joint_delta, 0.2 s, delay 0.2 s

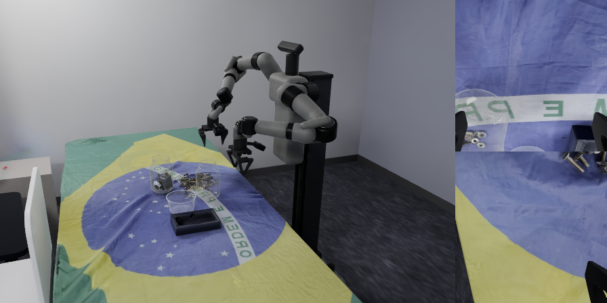R joints -53 74 -74 -140 -7 58 -58, 301 -192 141, -2 -2 -100, 100 -2 -2, 89. L joints -4 73 -6 -142 -24 -49 -92, 310 180 150, 2 0 -100, -2 100 0, 89. Camera 918 1697 822, -32 -88 -34, -94 34 0

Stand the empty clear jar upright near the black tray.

L416467429530520512470500
